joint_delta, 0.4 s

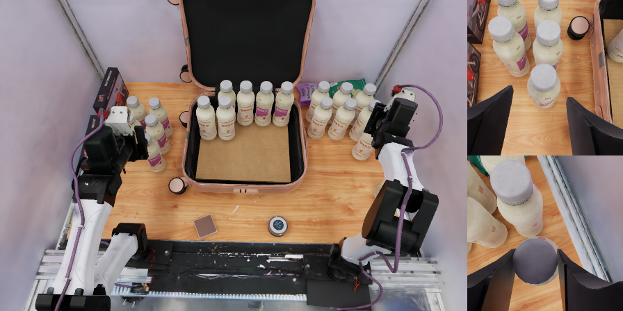R joints -16 87 61 -3 0 -1, 432 -431 184, 84 -25 -49, -28 -96 1, 40. L joints 3 38 44 -28 0 1, 264 322 247, 92 5 -39, 6 -100 -1, 57. Camera -189 -25 961, 51 6 -86, 10 -100 -2

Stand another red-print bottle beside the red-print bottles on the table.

R498509502522498500484 L500500500500500500499
